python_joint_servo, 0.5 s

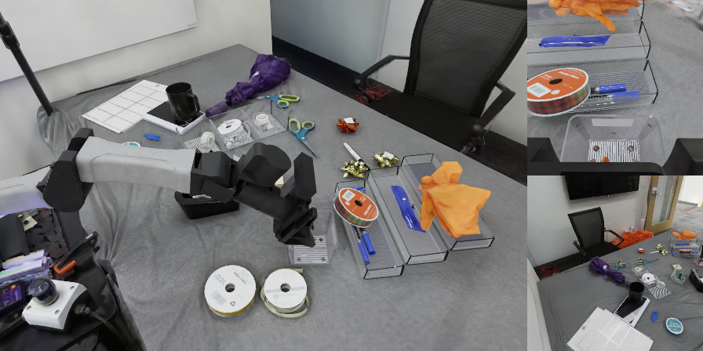R joints -35 168 155 -23 2 1, 571 -410 54, 64 -49 -59, -61 -79 0, 40. Camera 265 -733 624, 40 63 -67, 81 -58 -6
arm.servo_j([-0.617, 2.940, 2.713, -0.399, 0.028, 0.024])
arm.gripper.move(0.040)

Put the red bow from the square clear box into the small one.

arm.servo_j([-0.615, 2.947, 2.743, -0.490, 0.031, 0.024])
